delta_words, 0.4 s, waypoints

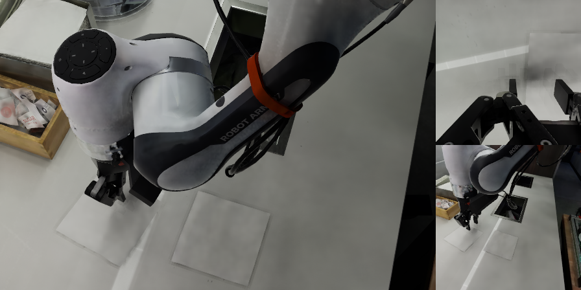R -142 877 359, 0 100 -1, -49 -1 -87, 48. Camera 907, 0 90 44, 100 0 0

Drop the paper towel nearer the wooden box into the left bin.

R right 1 down 24 away 2 tipaway 1 tipright 1
